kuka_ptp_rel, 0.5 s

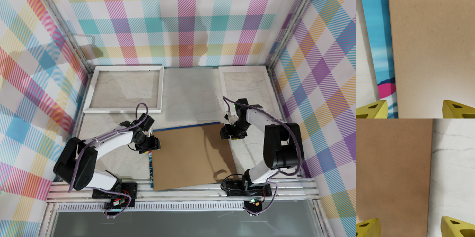R joints 5 91 51 -51 -16 -2, 242 -241 36, -4 27 -96, 11 -95 -28, 47. L joints -32 82 42 -40 13 -40, 191 140 35, 1 -27 -96, 12 -96 27, 45. Camera -160 -3 951, 50 1 -87, -1 -100 -2

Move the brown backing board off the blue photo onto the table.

R: PTP_REL {A1 0.25, A2 0.95, A3 -1.84, A4 3.07, A5 -0.07, A6 0.50}
R: GRIP(46.8)
L: PTP_REL {A1 -0.08, A2 1.22, A3 -1.42, A4 2.81, A5 0.40, A6 0.05}
L: GRIP(44.8)
